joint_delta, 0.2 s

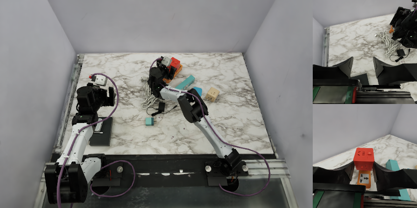R joints 38 158 120 47 76 -8, 582 -58 96, 79 -62 2, -62 -79 0, 60. L joints 1 58 34 4 15 5, 339 276 183, 91 -22 -35, -24 -97 0, 68. Camera -168 41 960, 49 -1 -87, -1 -100 0

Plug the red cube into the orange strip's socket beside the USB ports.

R500522511518501499458 L500500500500500500501
